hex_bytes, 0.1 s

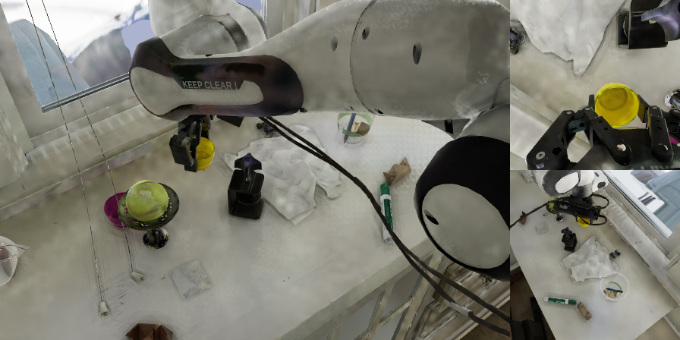R -98 670 641, -1 100 3, -27 2 -96, 59. Camera 744, 0 74 67, 100 0 0

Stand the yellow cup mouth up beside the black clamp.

8328AD7D68007FF789C9A
